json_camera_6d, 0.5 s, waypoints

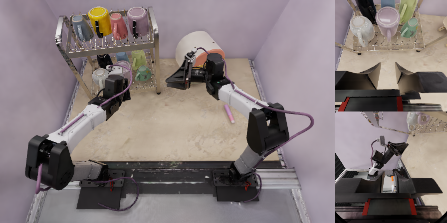R 7 -128 725, -98 -9 16, 12 33 94, 33. L -229 -95 845, -13 -46 88, 99 -11 8, 44. Camera 858, 1 -49 -87
{"right": {"position": [0.007, -0.128, 0.725], "rotation": [0.137, -0.941, 0.311, 0.118, 0.327, 0.938], "gripper": 0.033}, "left": {"position": [-0.229, -0.095, 0.845], "rotation": [-0.055, -0.879, -0.473, 0.991, -0.108, 0.085], "gripper": 0.044}}

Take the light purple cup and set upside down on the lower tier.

{"right": {"position": [0.007, -0.128, 0.725], "rotation": [0.138, -0.941, 0.310, 0.117, 0.326, 0.938], "gripper": 0.034}, "left": {"position": [-0.229, -0.093, 0.843], "rotation": [-0.073, -0.876, -0.477, 0.986, -0.134, 0.096], "gripper": 0.044}}
